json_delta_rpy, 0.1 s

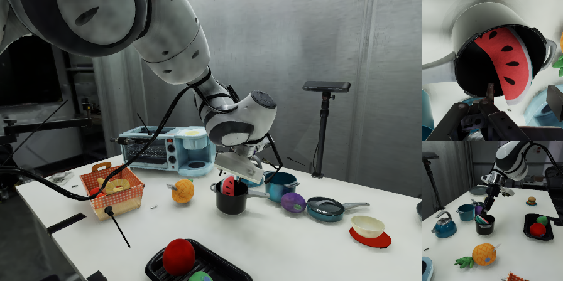R 697 63 123, 24 52 -82, -46 80 37, 64. Camera 116 -404 468, 70 66 -27, 67 -74 -5

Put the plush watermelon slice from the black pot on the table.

{"arm": {"position": {"x": 1.8, "y": 3.4, "z": -5.0}, "rotation": {"roll": 0.4, "pitch": -0.1, "yaw": -0.3}}}
